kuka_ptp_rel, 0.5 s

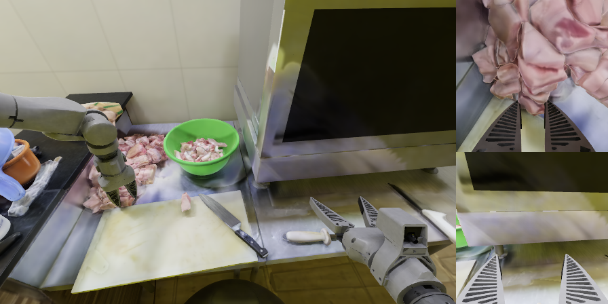R joints -128 3 8 -163 4 -16 5, 345 -263 195, 93 -1 -37, -1 -100 2, 119. L joints -65 61 151 -96 -171 13 54, 460 417 30, 1 14 -99, 68 -72 -10, 46. Base. Camera 59 27 625, 75 1 -66, 1 -100 0

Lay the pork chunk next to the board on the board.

L: PTP_REL {A1 -7.17, A2 2.27, A3 0.58, A4 -7.43, A5 -1.45, A6 -2.39, A7 6.43}
L: GRIP(0.4)
